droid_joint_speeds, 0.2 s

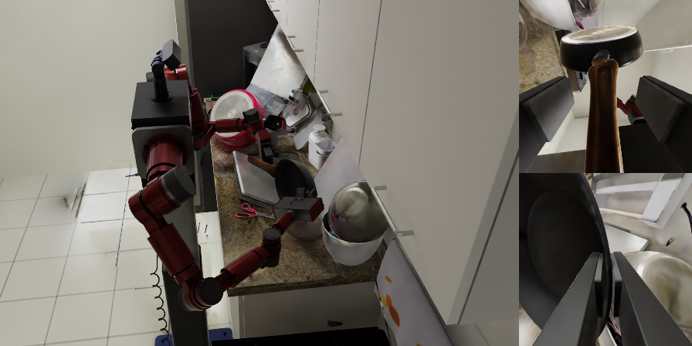R joints 124 -57 38 87 -44 10 -110, 488 -218 432, 65 76 -4, 73 -60 33, 6. L joints -100 -87 119 -98 -92 58 -11, 386 66 387, 3 -100 6, -8 6 100, 60. Camera 109 -1553 1459, 12 82 -56, 99 -14 0

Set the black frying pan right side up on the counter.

[0.06, 0.19, -0.35, 0.22, 0.01, -0.41, 0.35, 1.00, -0.06, 0.02, -0.07, 0.09, -0.08, 0.07, 0.05, 0.23]
